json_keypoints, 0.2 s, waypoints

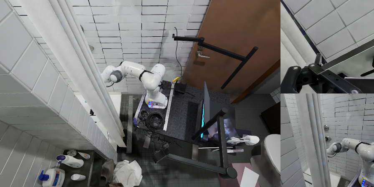R 504 276 -85, -42 90 8, 72 39 -57, 85. Camera -79 699 1120, 16 -55 -82, -96 -27 0
{"arm": {"points": [554.6, 167.5, -95.3, 466.4, 255.7, -55.5, 542.0, 296.2, -115.3]}}

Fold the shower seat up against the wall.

{"arm": {"points": [533.5, 212.2, -71.9, 445.3, 300.7, -32.9, 518.0, 339.7, -97.1]}}
